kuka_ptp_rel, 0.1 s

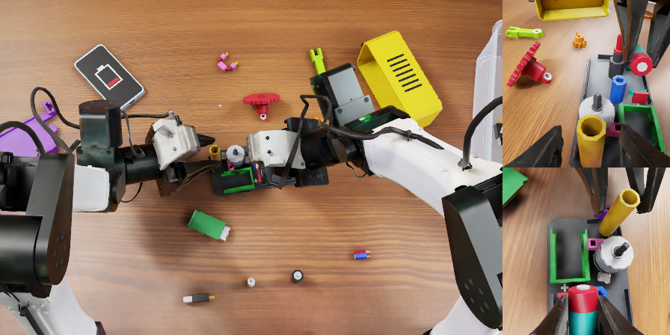R joints 23 105 57 -20 -37 -71, 302 -8 59, 3 67 -74, 98 13 16, 18. L joints -4 110 35 27 61 45, 327 84 51, 28 -89 -35, -95 -30 0, 35. Camera 19 35 906, 31 -2 -95, -1 -100 1

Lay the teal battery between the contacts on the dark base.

R: PTP_REL {A1 0.07, A2 0.30, A3 -0.10, A4 0.60, A5 -0.06, A6 0.15}
R: GRIP(0.0)
L: GRIP(34.6)
